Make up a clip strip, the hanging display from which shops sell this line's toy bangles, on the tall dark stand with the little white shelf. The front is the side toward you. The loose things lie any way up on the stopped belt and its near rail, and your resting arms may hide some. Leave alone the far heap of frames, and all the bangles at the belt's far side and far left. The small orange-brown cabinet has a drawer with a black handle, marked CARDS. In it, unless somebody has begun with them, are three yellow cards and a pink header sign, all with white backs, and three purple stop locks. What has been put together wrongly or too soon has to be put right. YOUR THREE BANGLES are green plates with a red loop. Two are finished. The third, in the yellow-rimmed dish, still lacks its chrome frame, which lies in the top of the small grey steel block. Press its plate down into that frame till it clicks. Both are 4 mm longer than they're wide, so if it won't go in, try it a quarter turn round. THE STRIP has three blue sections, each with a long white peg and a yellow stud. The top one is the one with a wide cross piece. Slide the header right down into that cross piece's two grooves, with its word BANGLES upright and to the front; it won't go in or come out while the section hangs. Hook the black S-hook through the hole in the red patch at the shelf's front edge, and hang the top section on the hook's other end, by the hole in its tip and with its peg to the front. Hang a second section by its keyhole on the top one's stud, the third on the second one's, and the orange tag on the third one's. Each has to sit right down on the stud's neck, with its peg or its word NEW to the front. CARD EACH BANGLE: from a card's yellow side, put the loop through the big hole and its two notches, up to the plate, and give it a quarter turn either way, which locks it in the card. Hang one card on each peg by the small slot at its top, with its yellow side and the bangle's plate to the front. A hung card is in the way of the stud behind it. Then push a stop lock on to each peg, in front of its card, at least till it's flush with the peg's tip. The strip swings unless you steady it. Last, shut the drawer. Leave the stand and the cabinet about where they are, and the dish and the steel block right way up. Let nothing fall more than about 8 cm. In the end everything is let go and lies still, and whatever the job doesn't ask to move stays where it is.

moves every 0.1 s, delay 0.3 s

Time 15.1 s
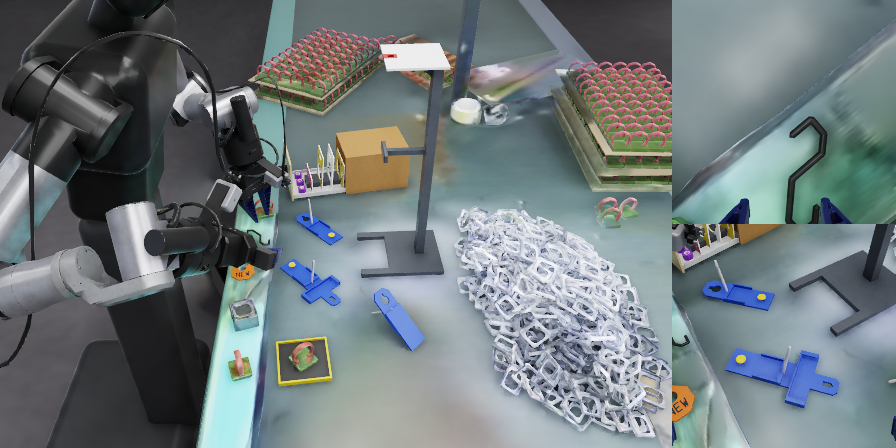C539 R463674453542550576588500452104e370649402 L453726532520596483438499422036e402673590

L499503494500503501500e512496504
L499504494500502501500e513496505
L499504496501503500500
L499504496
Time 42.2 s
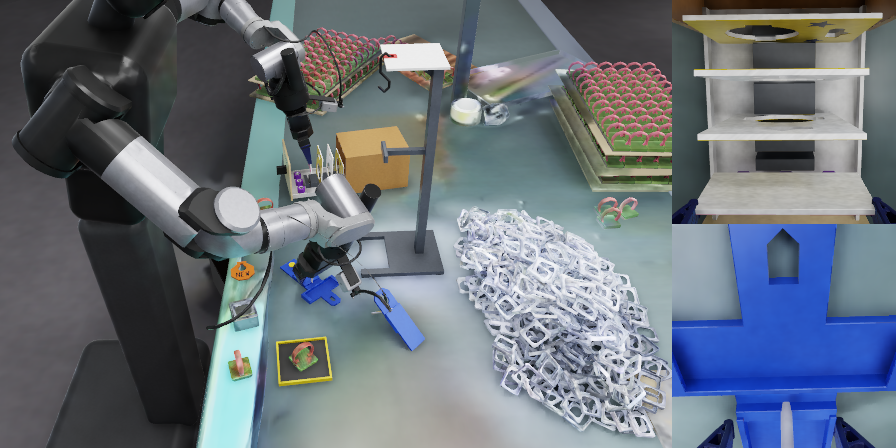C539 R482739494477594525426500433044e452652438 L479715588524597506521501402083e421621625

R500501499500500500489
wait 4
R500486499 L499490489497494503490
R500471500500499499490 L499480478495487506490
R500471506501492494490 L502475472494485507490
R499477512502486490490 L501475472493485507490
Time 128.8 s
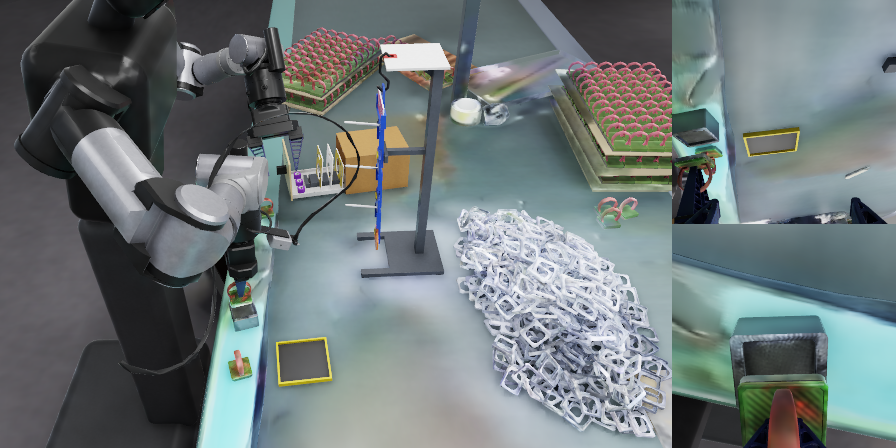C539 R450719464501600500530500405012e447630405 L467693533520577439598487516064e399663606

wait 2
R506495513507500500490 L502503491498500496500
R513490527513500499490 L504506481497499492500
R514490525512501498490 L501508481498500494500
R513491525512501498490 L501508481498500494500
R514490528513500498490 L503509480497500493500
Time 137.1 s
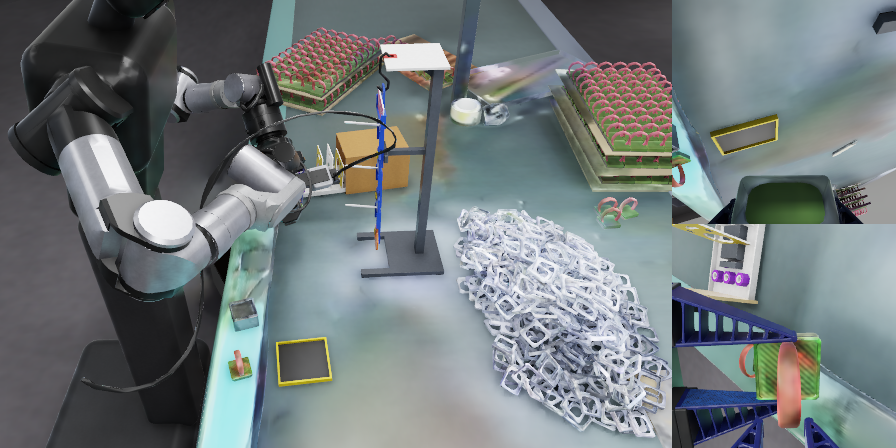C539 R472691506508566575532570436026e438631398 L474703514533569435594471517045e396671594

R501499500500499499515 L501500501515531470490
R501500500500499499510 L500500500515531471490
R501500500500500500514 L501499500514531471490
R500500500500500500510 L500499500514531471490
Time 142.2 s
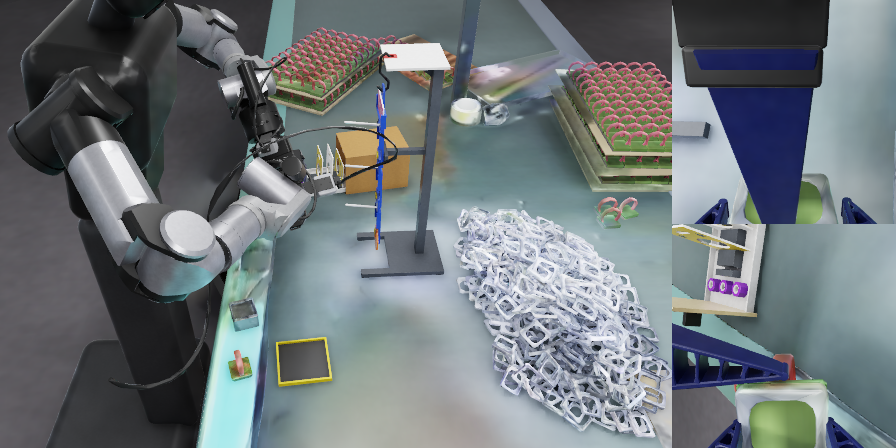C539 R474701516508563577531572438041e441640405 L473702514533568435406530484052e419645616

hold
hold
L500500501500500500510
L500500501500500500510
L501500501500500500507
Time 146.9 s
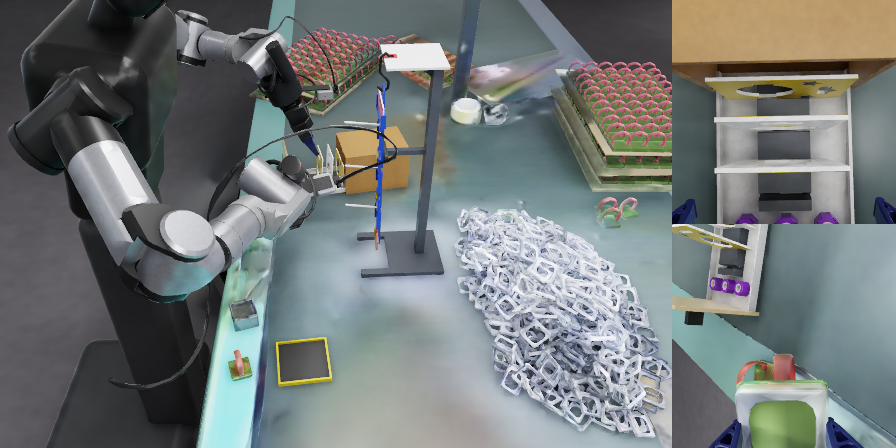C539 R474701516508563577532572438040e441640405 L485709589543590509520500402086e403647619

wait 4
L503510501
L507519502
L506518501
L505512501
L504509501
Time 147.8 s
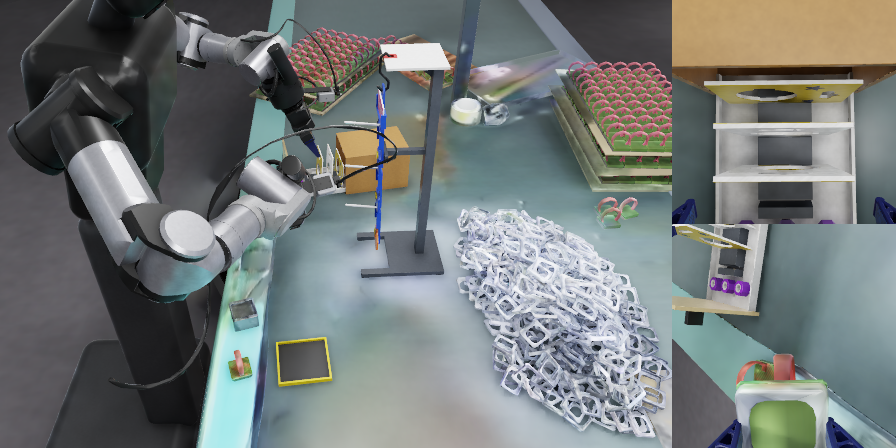C539 R474701516508563577532572438040e441640405 L486713590543590509520500402086e403648618

L504509501
L503506500500500500483
L501502500500500500483
L501500499500501500490
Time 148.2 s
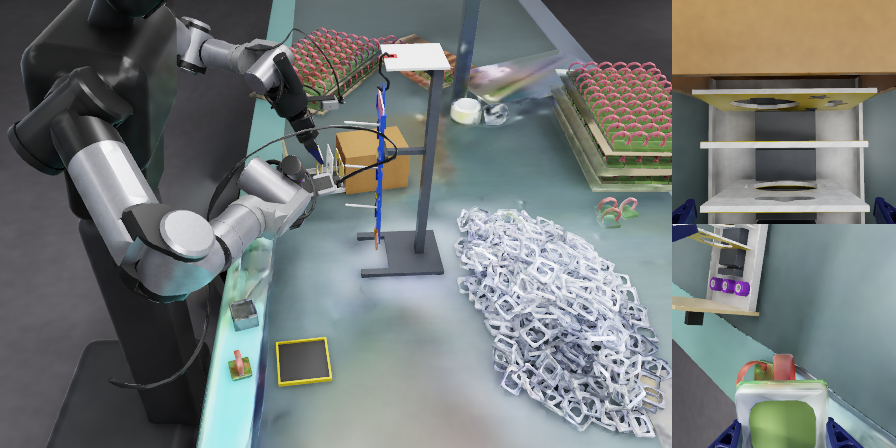C539 R474701516508563577532572438040e441640405 L488718590543590509521500402086e404650617

L500499500500501500495
L500499500500500500495
L500500500500500500495
L498498499501500496505
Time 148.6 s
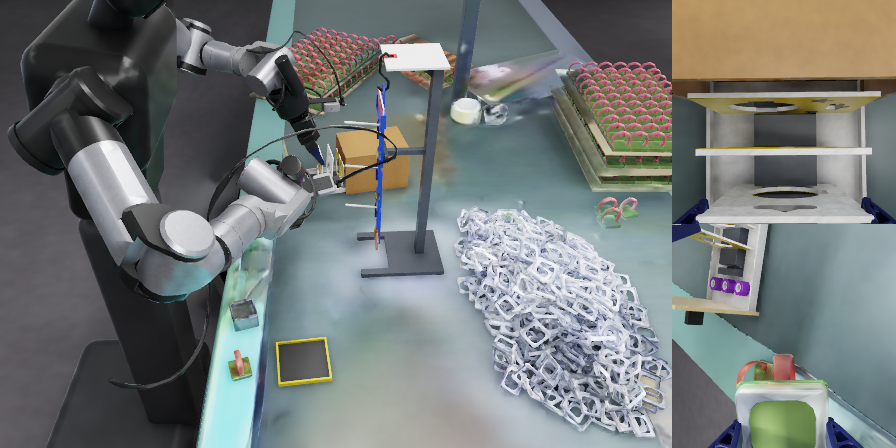C539 R474701516508563577532572438040e441640405 L488718590543590509520500402074e404651617

L496497499501500492500
L495493498500500496500
L497489499
L502485501
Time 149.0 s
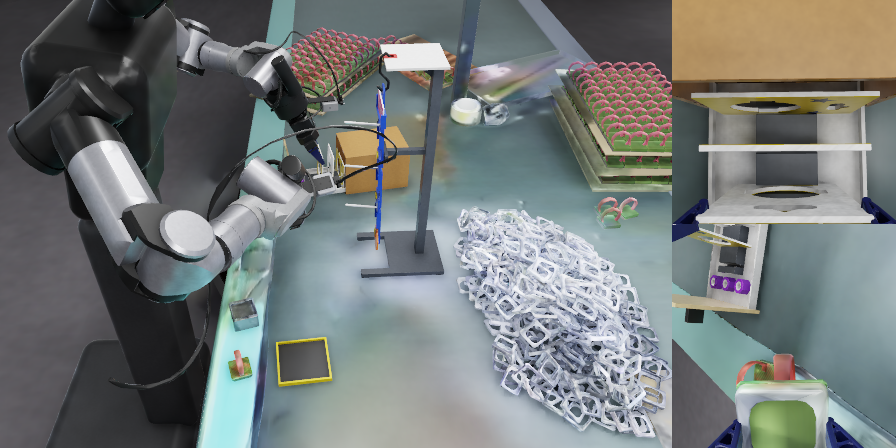C539 R474701516508563577532572438040e441640405 L488717590548587510520500402074e402651617

L501485501
L501490501
L501496501
hold
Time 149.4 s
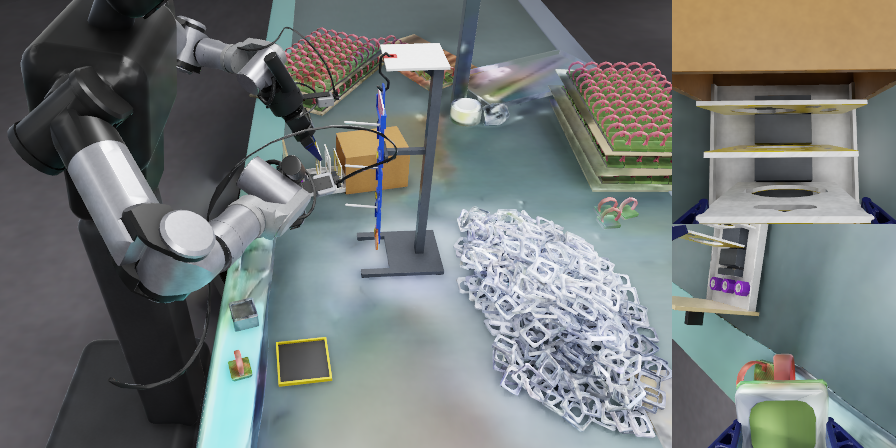C539 R474701516508563577532572438040e441640405 L487713590548587510520500402074e401650618

hold
R500501503503506502490 L500485501500500499490
R499502505507512504490 L500472500
R496503505508513506490 L500475487499494502490
R497503505508513506490 L498484474497488505490
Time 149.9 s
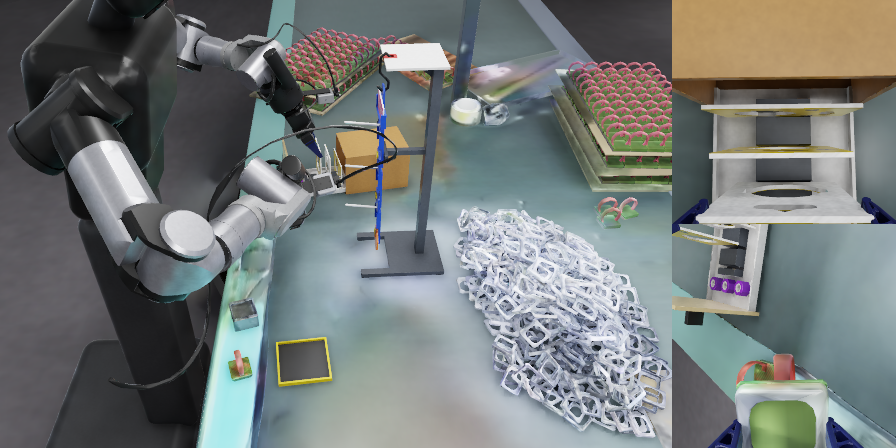C539 R474701516511562578528573438040e440641405 L487710590548587510520500402073e403649618

R498502506509514505490 L498492463495486506490
R496502506509514506490 L498496463495486507490
R496502506508513506490 L497497463495486507490e541505478
R498502506508513505490 L497497463495485507490e542490485
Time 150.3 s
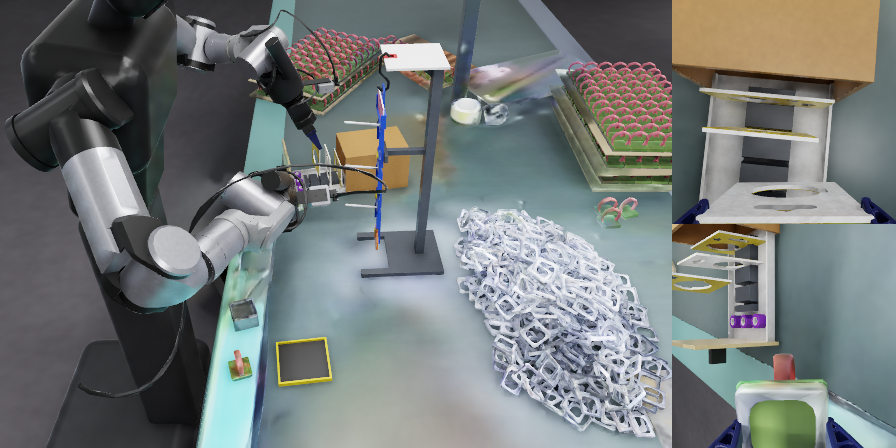C539 R474702519523554581510582443040e432647403 L485702581541590514536498407073e413650615

R498502506509514505490 L497498465496486507490
R498502505509514506490 L497498465496486507490
R498501505509514506490 L497498465496485507490e538477485
R498501505509514506490 L497497466496485507490e534480482
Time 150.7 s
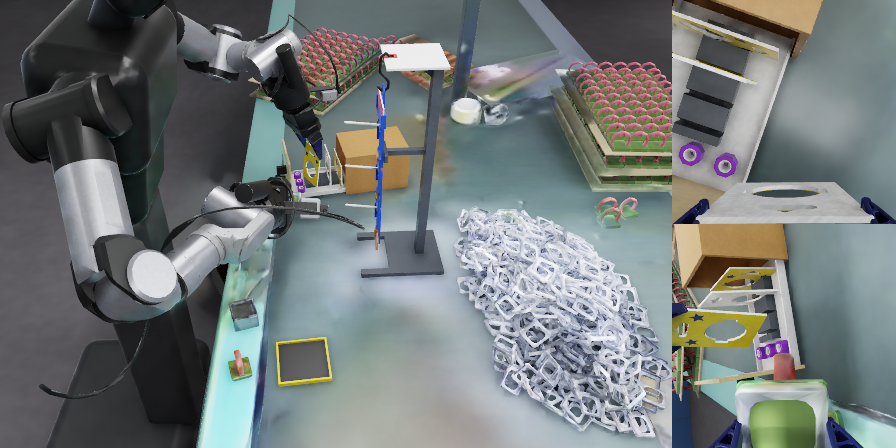C539 R473703521535546581493588453040e420657406 L484702566528595514557496418073e429650607

R498501503505508504490 L499498481498493504490
L499499483498494503490
L497499479498490505490e516493486
L497499477497491504490e517489487
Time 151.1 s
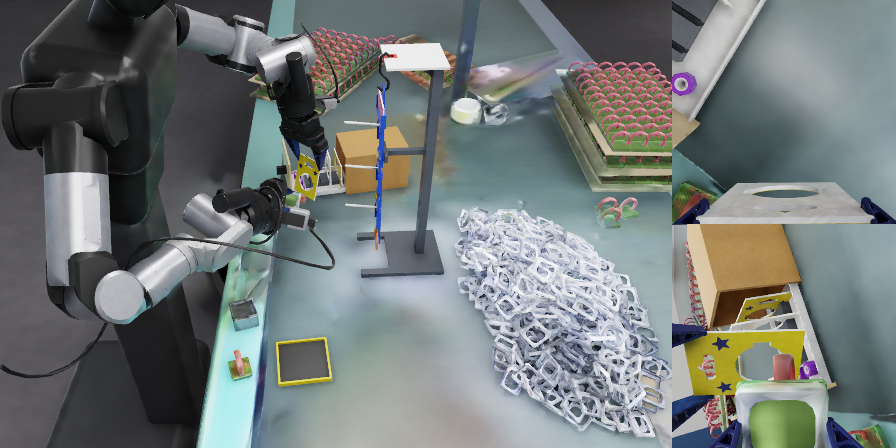C539 R473704523545541579478591465040e407665410 L483700553517598513572497430073e443643601

L500499489499495502490
L499500491499496502490
L499500489499495502490
L498499488499496502490e510486496
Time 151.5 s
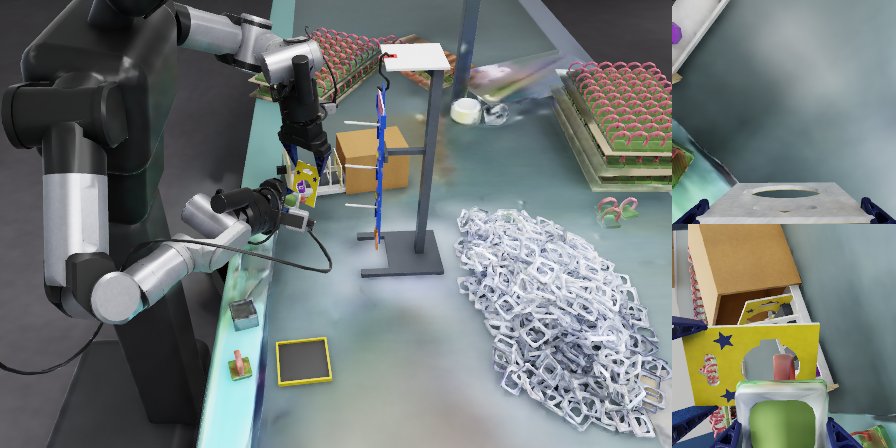C539 R473703523546541579479591465040e406666411 L481700546510599511580499439073e448640597

L499499491499496502490e510481500
L501499496500497501490
L500500495499498501490
L499500494499498502490
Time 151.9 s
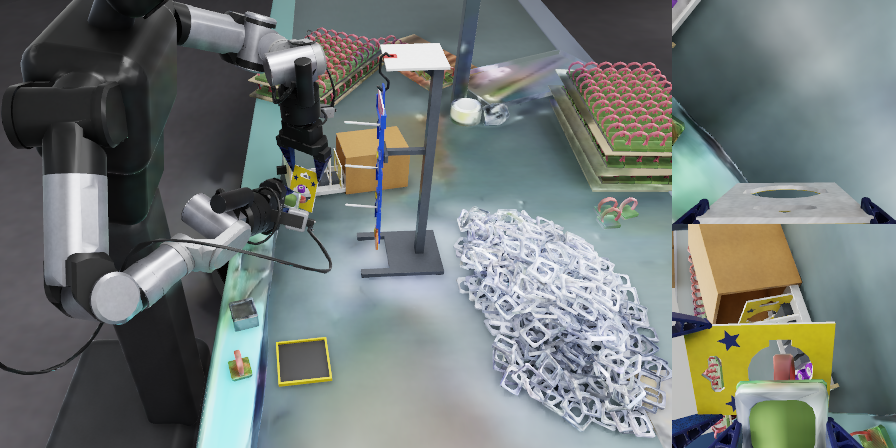C539 R473703523546541579479591465040e406666411 L481700542506599510584500445073e450638594

L499500493499497502490e507484499
L500500493499497501490e508479500
hold
hold
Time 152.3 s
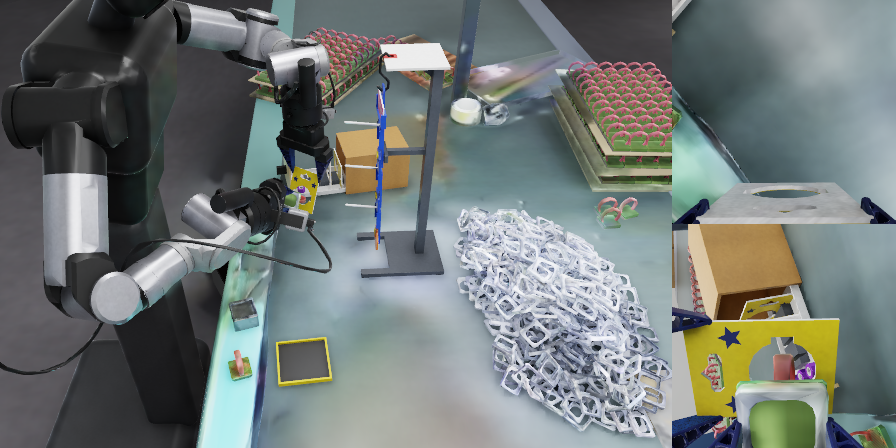C539 R473703523546541579479591465040e406666411 L480700539503600508586501448073e452635594

hold
hold
hold
hold
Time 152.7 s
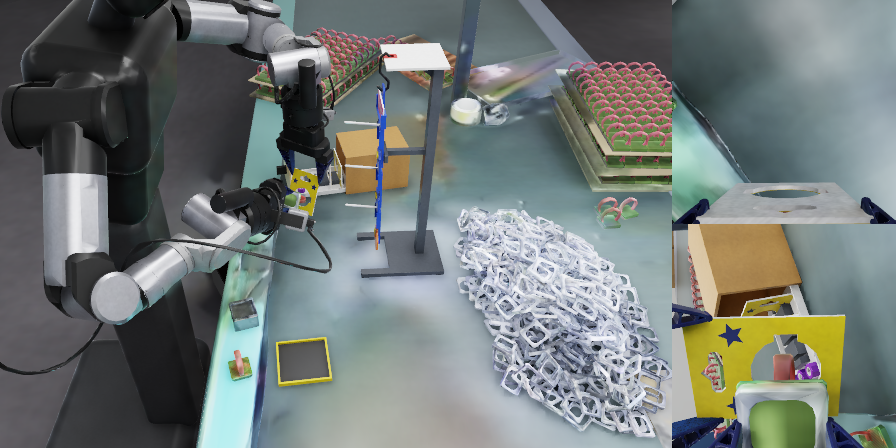C539 R473703523546541579479591465040e406666411 L481700539503600508586501449073e454632594

R501503503502500500490
R503506507503499501490
R504507509
R505506509
R505505510
R505506509
R505505508
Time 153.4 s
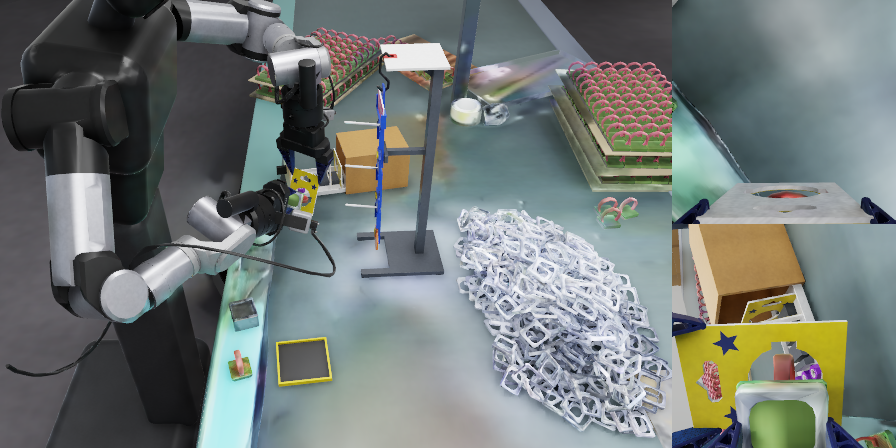C539 R475705526545539580478592468040e409667413 L481700539503600508586501449073e453632594

R503504507
R503503506
R502504506
R503504506
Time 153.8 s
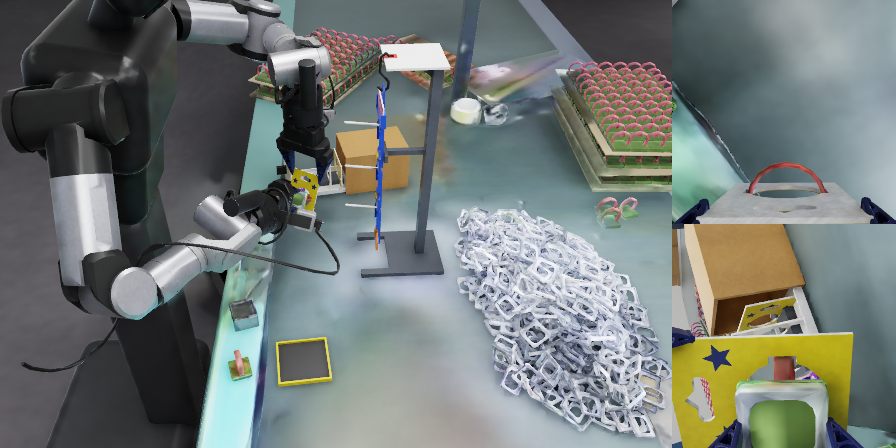C539 R477707529545539580478592468040e411669416 L481700539503600508586501449073e453632594

R503503506
R502502504
R501502502
hold
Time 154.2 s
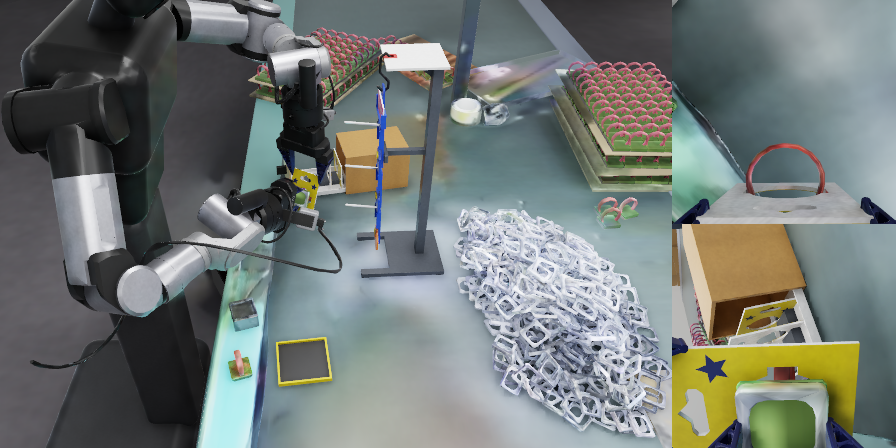C539 R478708532545539580478592468040e412670418 L481700539503600508586501449073e453632594

hold
hold
hold
R499500501493494488490
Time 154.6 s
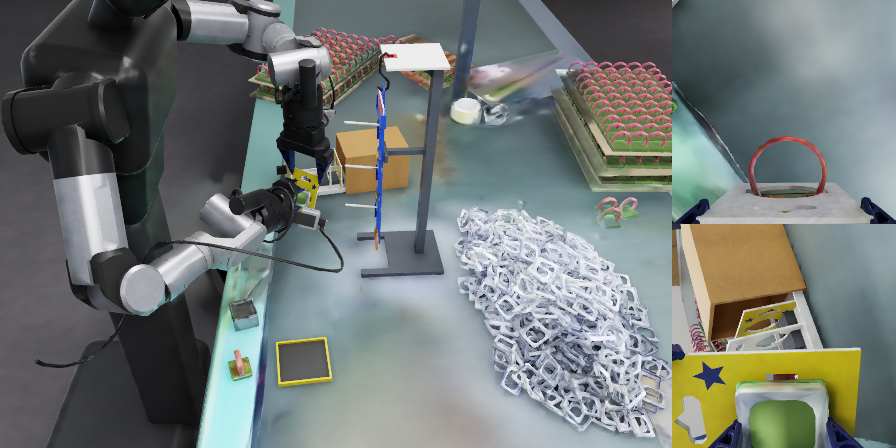C539 R478709532545539580478592468040e413669419 L481700539503600508586501449073e453632594

R499499501487488476490
R499498501485486473490
R500499500484486473490
R500499500484486473490
R499499501484486473490
R499499501484486474490
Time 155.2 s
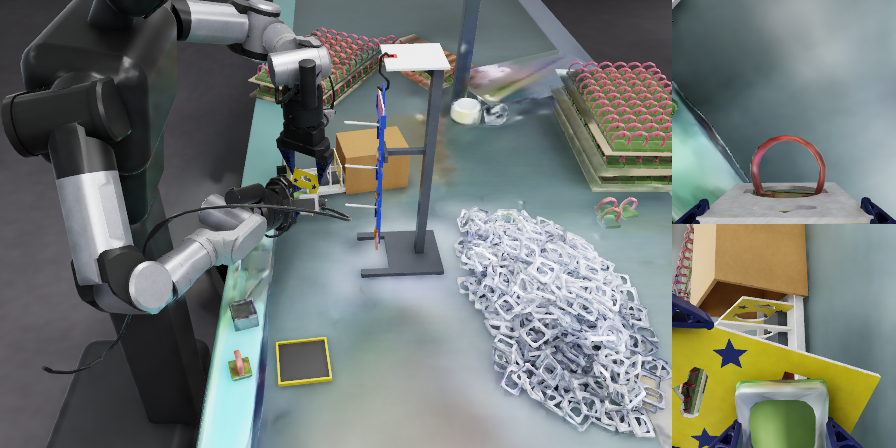C539 R478708532544539581521583448040e417668417 L481700539503600508586501449073e453631594

R499499501485486474490
R499499500484486473490
R498499500484486473490
R498499500484486474490
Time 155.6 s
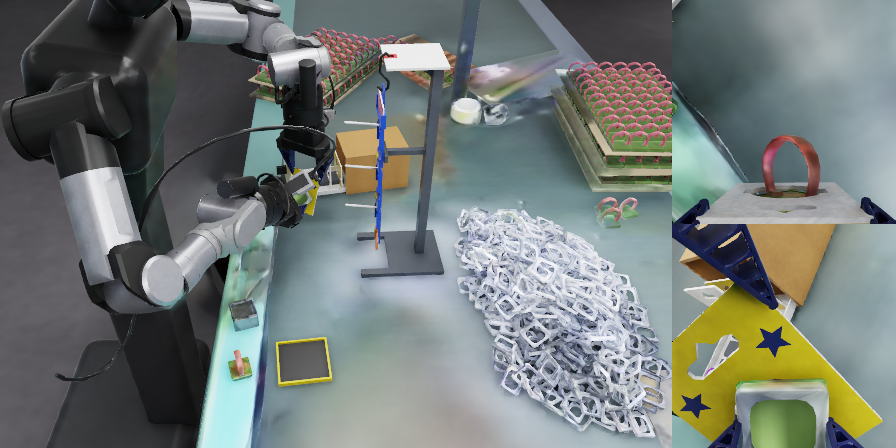C539 R478708533544540581561553441040e422665416 L481700539503600509586501449073e453631594

R499500500484486474490
R498499498491492485514
R496498496498498497500e496500496
R498499496500500500540
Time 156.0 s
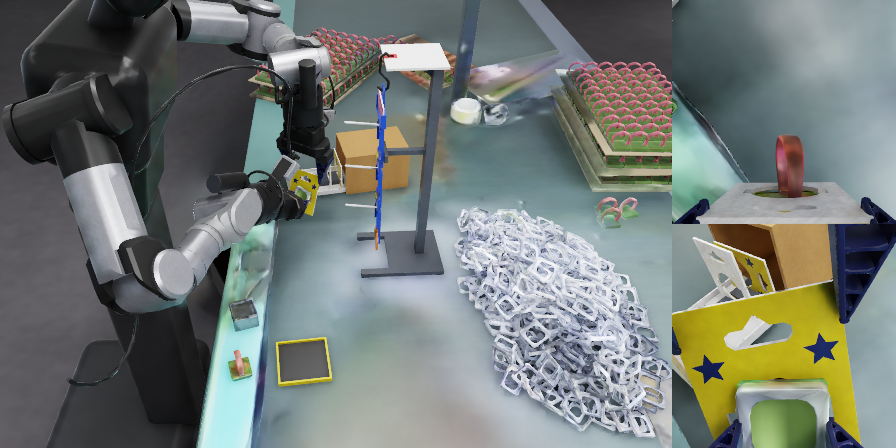C539 R478708533544541580586508449040e425663415 L481700539503600508586501449073e453632594

R501500497500501500535
R501500498499500500522
R501500498499500500505
hold
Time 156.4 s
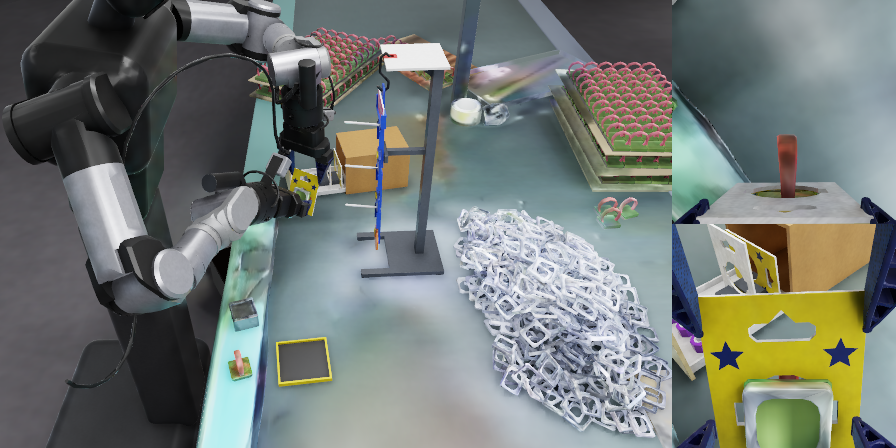C539 R477707532543541580587505451083e425663415 L481700538503600508586501449073e454632594

hold
hold
hold
hold
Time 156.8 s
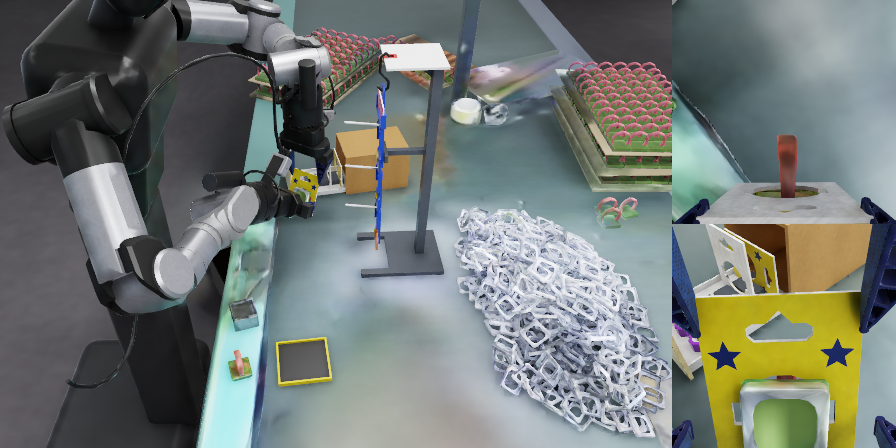C539 R477707532543542580587505451087e425663415 L481700538503600508586501449073e454632594

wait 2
R502502503
R503503506500501499500
R503503507500501498500
R502503506
R503503505500501499500
R504503506
R503503505500501499500
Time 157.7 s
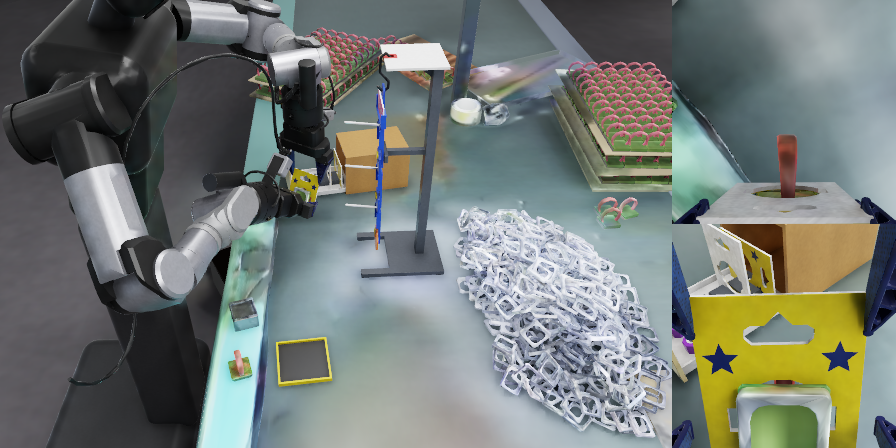C539 R478709534545541579586503450087e425665417 L481700538503600508586501449073e454632594

R501500503500500499473
R500500501500500500473
R500500500500500500485
R500500500500500500489
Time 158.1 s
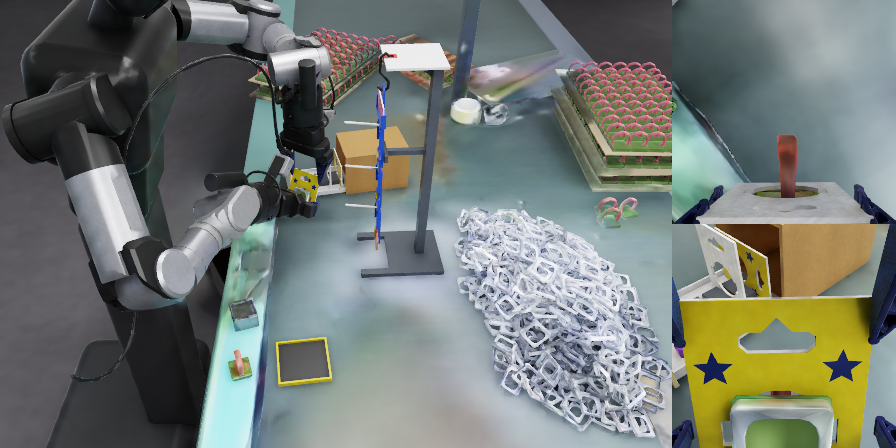C539 R479710535546541579586501449076e424666419 L481700538503600508586501449073e454632594

R500500500500500500489
R500500500500500500489
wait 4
L499500500500500500514
hold
L500500500500500500508e503487502
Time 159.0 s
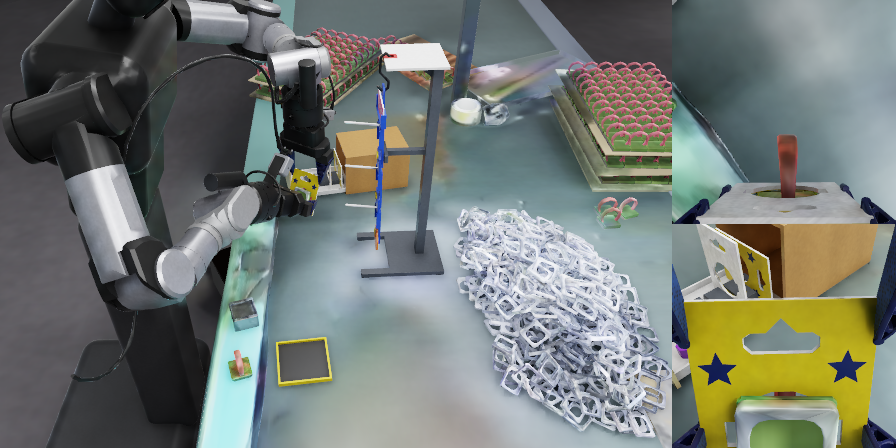C539 R479710535546541579586501449073e424666419 L481700538503600508586501449073e454631594

Le504483502
L501484500
L498470497
L500474501500493499500
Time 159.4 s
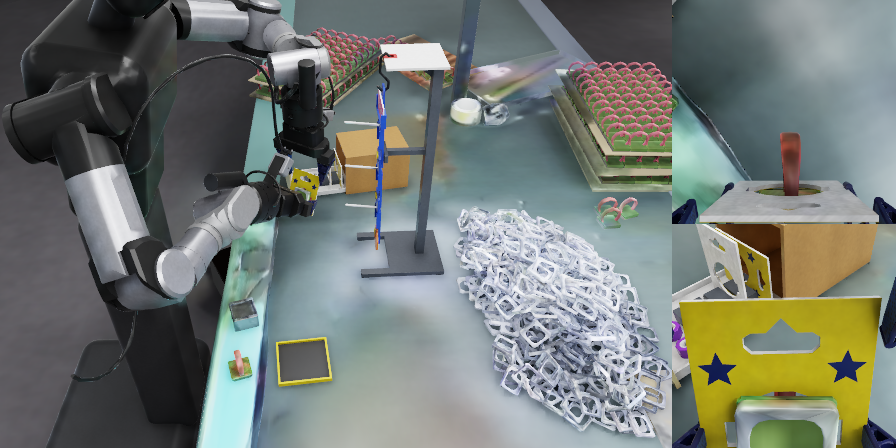C539 R479710535546541579586501449073e424666419 L481700539504600508586501449085e454628594

L499486507500486500500e501475508
R506501495497507500490 L498500512500483501500e498479511
R511501489494513501490 L500508515501482500500
R510499490496516502490 L496512515501481501500
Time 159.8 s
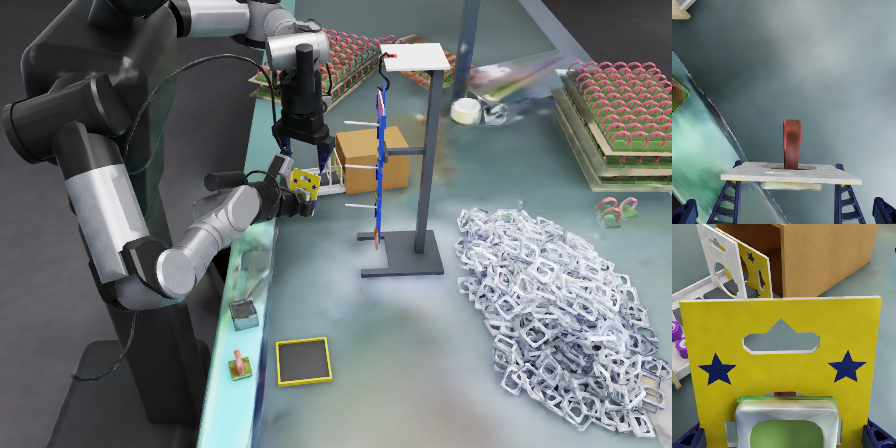C539 R479710535546541579586501449073e423667420 L479691540502600509591502459085e455624595

R512499489496516500490 L497512515501481501500
R511500489497516499490 L497513515501481501500
R512500488499517497490 L498513515501480501500e494492510
R511502488501516495490 L498512515500480501460e494491510
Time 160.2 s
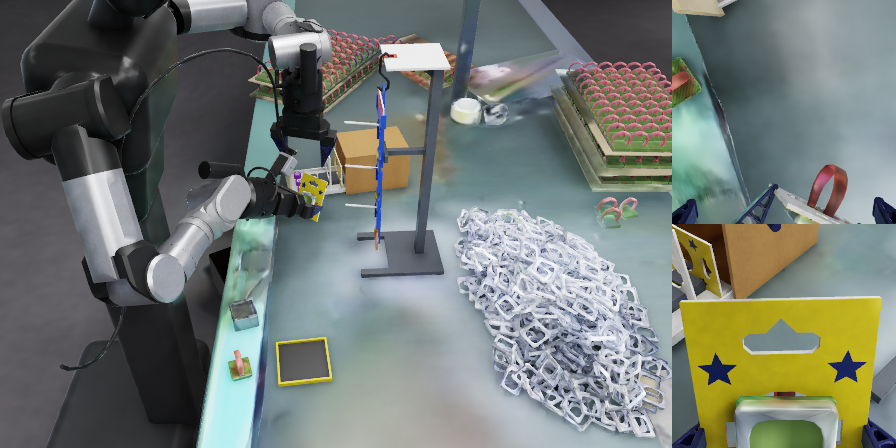C539 R484711530561547563573496432073e416672426 L479695546499599511599503485085e453621599

R510504487501516494490 L498511516501481500460
R510504487503515493490 L497512516501481501460
R510503488505513492490 L497512515500480501473
R510505487506511491490 L498512515500480501485
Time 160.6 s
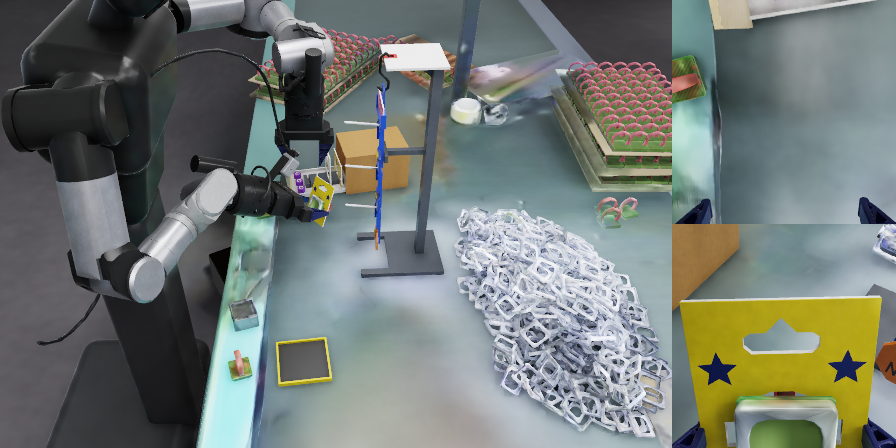C539 R490710524579541546554489417073e404677435 L478700552495599512599503514053e450621603

R510504488508509490490e485501512 L498512515501480501495
R509506487508507490490e496500505 L499512515501480500500
R509504489508506488490 L499512515500480500500
R509504490509504488490 L498512515500480501500
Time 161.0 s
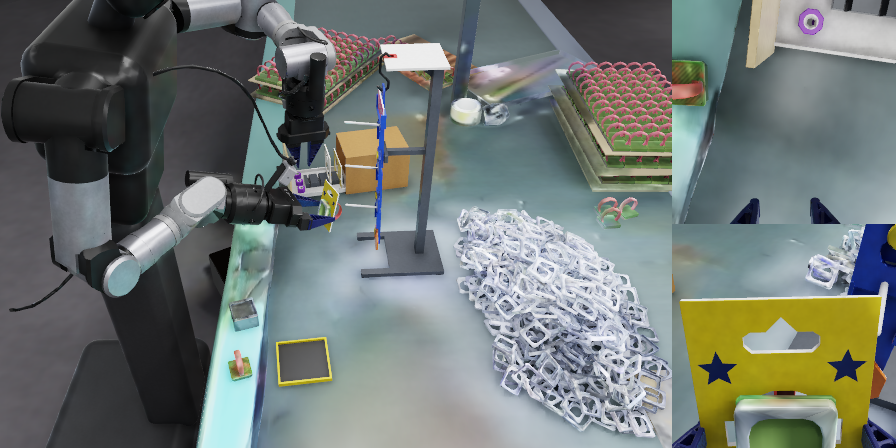C539 R495710519591524534537492408073e394678443 L477705559490599511591504542026e447623607

R509505490510502489490e529500494 L498511515500480501500
R506504495505501493490e525500493 L498511514500480500500
R501502501 L499511514500480500500
R499500503 L499511514501480500500
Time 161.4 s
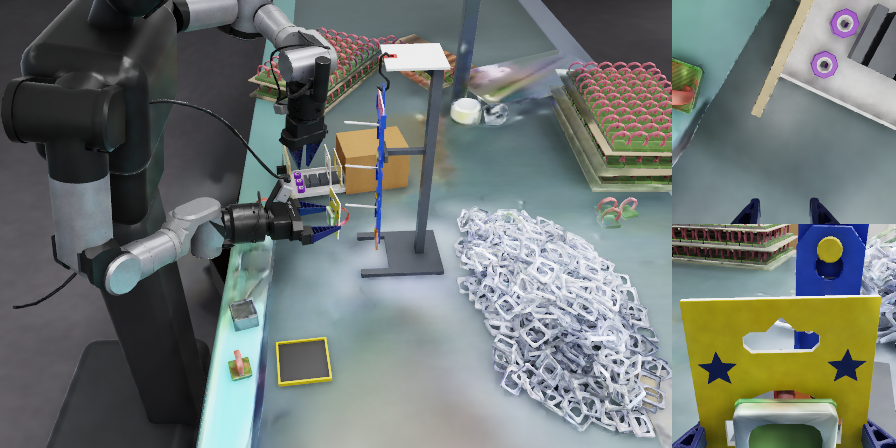C539 R500710514596502529529502404073e396678443 L476710565487599509575504566026e444624610

L500511515501480500500
L500511515500480500500
Re508499496 L500511515500480500500e490505507
Re509499495 L499511514500480501500e490506506
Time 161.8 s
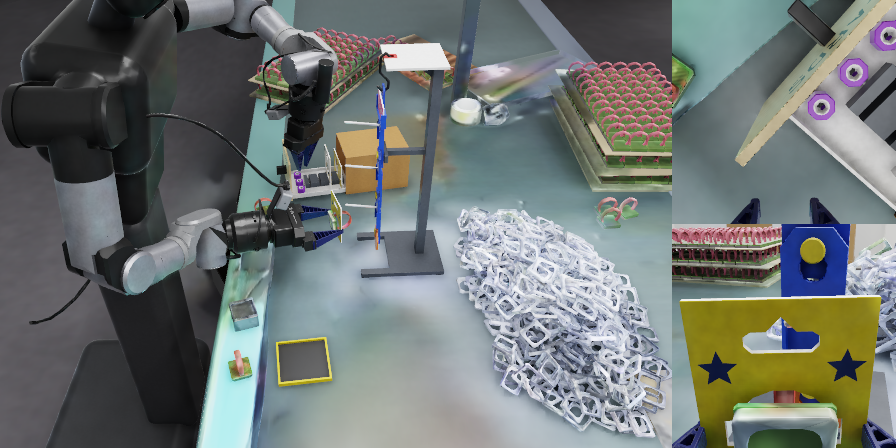C539 R500711514596500530530500404073e401678442 L475715571484599507553503585026e440626612

L499511513500480501500
L500511513500480500500
L500511515500480500500
L500510513500482500500
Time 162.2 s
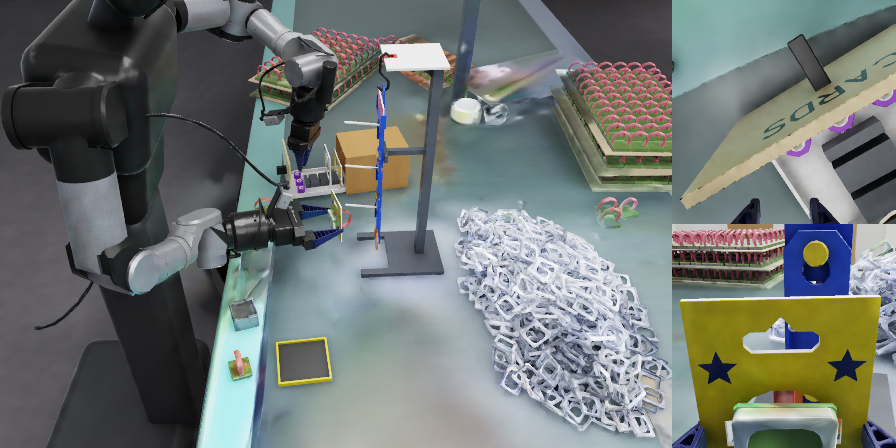C539 R500710514595500530530501405073e403678441 L474720577481598503527502596026e436628615

L501508511500484499500
Re509499495 L501506508500487499500
Re510499495 L502503504500493500500
R500499501 L502502503500494500500
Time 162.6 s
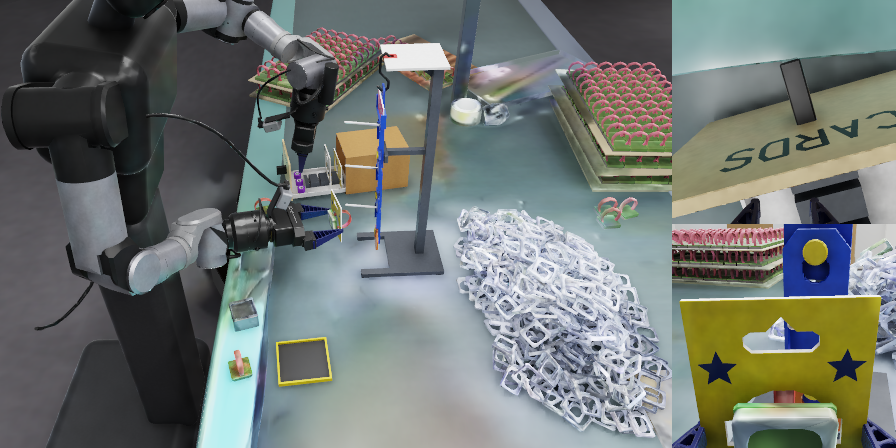C539 R500711514595500530530501405073e403678441 L474724583481598499501501600026e434629616

L502502503499493499500
L502503503499493499500
L503502504500493499500
L503502503500493499500
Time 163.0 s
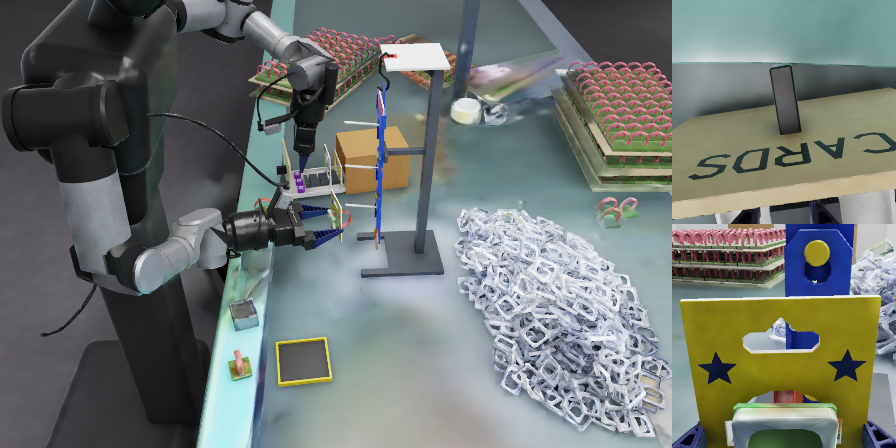C539 R500711514595500530530501405073e405678440 L473726585480598498492501600026e433629617

L503502504500493499500
Re508499497 L503501503499495499500
Re508499497 L503500501
R500498502 L503499500
